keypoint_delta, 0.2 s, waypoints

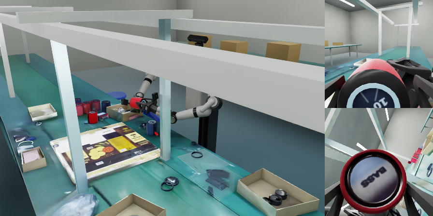R -179 641 1846, 4 -42 -91, -19 89 -42, 76. L -141 616 1815, -81 -30 50, 53 -1 85, 88. Camera 859, 0 34 94, 100 0 0

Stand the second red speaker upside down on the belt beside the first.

R498498498499511496504485507 L502503499499505503496505494
